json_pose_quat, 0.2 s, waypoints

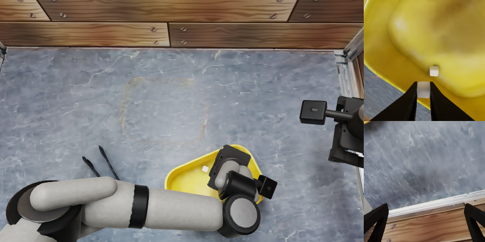R 423 -333 207, -1 0 -100, 96 -27 -1, 89. L 374 -98 86, 23 11 -97, -91 38 -17, 14. Camera 254 -24 777, 33 4 -94, 4 -100 -3
{"right": {"position": [0.423, -0.333, 0.207], "rotation": [0.002, -0.798, -0.603, 0.005], "gripper": 0.089}, "left": {"position": [0.374, -0.098, 0.086], "rotation": [0.128, -0.555, 0.822, -0.018], "gripper": 0.014}}

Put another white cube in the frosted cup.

{"left": {"position": [0.373, -0.094, 0.133], "rotation": [0.132, -0.560, 0.818, -0.010], "gripper": 0.009}}
